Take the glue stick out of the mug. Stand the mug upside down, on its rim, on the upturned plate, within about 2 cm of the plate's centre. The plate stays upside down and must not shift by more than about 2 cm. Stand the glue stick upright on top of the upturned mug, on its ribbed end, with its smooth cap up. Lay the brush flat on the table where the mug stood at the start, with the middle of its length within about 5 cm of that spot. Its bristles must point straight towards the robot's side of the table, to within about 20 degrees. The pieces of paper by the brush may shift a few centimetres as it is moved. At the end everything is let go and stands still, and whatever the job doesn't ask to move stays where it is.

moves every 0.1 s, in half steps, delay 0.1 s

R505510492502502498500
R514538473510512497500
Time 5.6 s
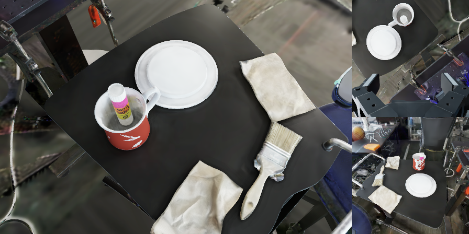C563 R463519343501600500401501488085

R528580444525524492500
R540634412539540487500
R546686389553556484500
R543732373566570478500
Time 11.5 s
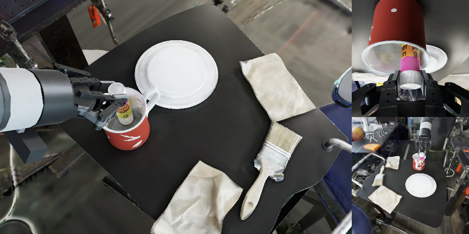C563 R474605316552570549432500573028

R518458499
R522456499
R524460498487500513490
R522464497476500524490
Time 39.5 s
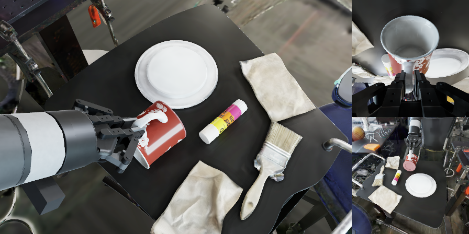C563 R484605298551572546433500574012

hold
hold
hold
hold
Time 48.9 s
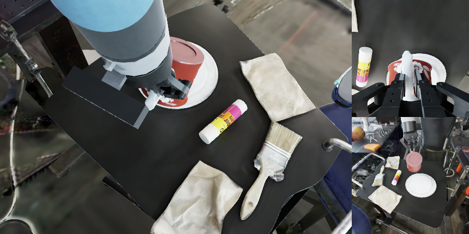C563 R492598314506595531412491547012

R518614621580480445490
R517594605570486449490
R513562575551494461490
R509538545532498476490
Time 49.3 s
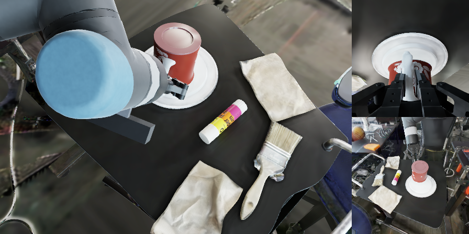C563 R494612329521577561407497536012

R504520524517500487490
R501512512509500493490
R500508506504500496490
R500506504
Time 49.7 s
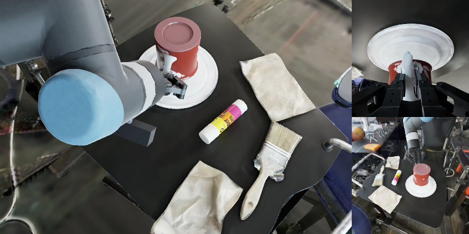C563 R495614331525572565407500536012

R498504504
R498504502
R498502502
hold
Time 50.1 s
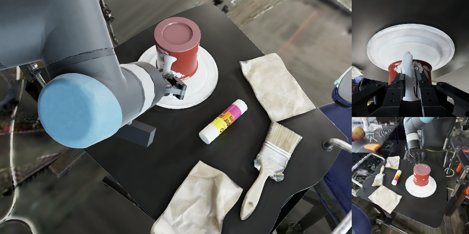C563 R495615332525571566407500536012

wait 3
R500510500
R500528500
R500538500
R500534500
R500526500
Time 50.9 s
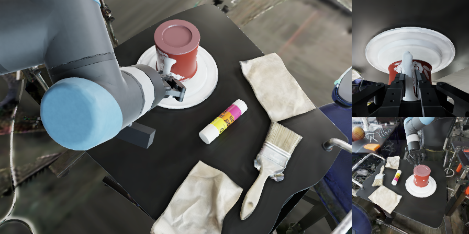C563 R494617332525571566407500536012

R500514500
R500508498
R500504498
hold
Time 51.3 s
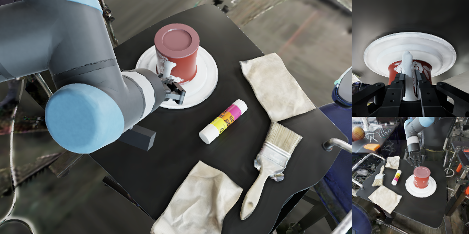C563 R494619332525571566407500536012

hold
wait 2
R500500498500500500540
R500498500500500500540
R500498500500500500540
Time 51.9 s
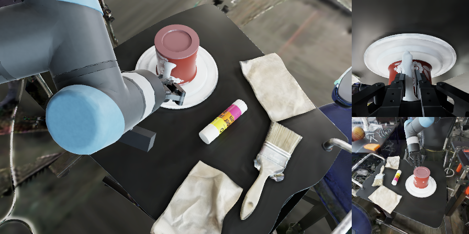C563 R494620332525571566407500536012

R500498502500500500540
R500488496500502500535
R499478492500502500520
R501468486500512500500
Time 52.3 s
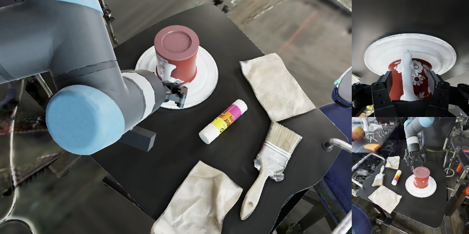C563 R494619332525571566407500536052

R503462480500520500500
R508458476500528500500
R512458475500534500500
R518460473500536500500
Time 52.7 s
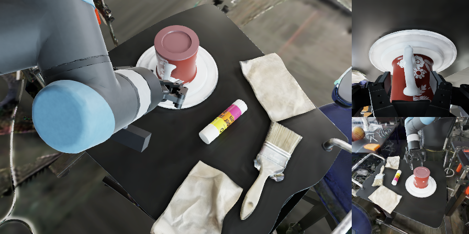C563 R495616330529571564409500542055

R520460471500538498500
R518470477500530498500
R513478483500520498500
R507486490500512498500
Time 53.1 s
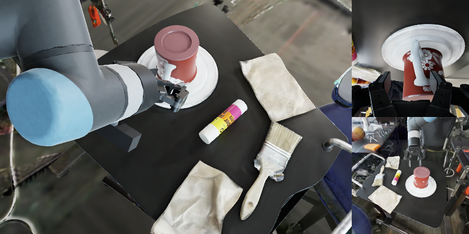C563 R497611327539571559417499555055

R504490494498506500500
R502494496
R500494498
R500496498
